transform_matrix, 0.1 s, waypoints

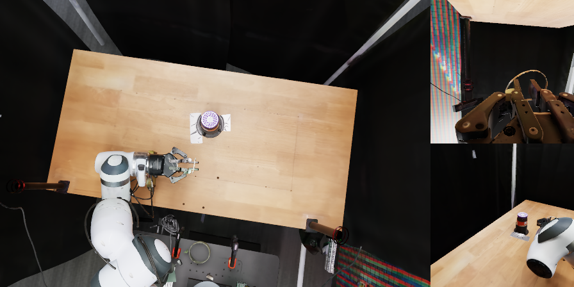R 481 129 179, 15 -99 -8, 99 15 -4, 20. Camera 423 47 1582, 11 2 -99, 18 -98 0
matrix: -0.055 0.987 0.150 0.481 0.072 0.154 -0.985 0.129 -0.996 -0.043 -0.080 0.179; gripper: 0.020

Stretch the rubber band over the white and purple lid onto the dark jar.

matrix: 0.006 0.988 0.154 0.484 0.069 0.153 -0.986 0.138 -0.998 0.017 -0.067 0.178; gripper: 0.045
